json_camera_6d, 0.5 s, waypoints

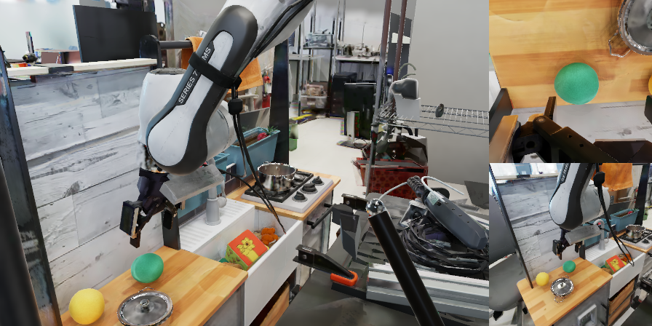R -189 152 795, -18 89 41, -55 25 -80, 88. Camera 638, 0 -95 -32
{"arm": {"position": [-0.189, 0.152, 0.795], "rotation": [0.818, 0.367, -0.443, -0.547, 0.255, -0.798], "gripper": 0.088}}

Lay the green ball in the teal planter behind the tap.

{"arm": {"position": [-0.193, 0.141, 0.815], "rotation": [0.813, 0.414, -0.410, -0.538, 0.263, -0.801], "gripper": 0.088}}
